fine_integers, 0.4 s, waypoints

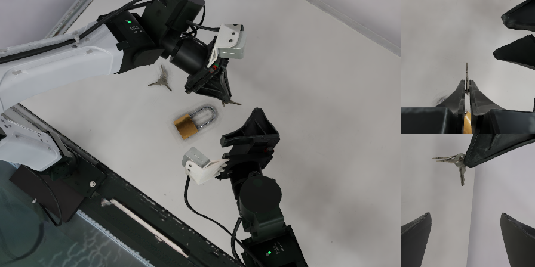R 292 -13 190, 64 68 -36, 42 9 90, 81. L 329 63 181, 16 -90 -41, -90 -31 32, 2. Camera 142 3 749, 15 10 -98, 57 -82 1
29153,-1320,19042,11467,20894,15735,8115,32896,6263,18139,18342,-10423,8764,209

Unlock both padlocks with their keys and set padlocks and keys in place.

31368,3610,13685,15892,25832,13481,8184,34481,15388,21715,19721,-8530,10009,0
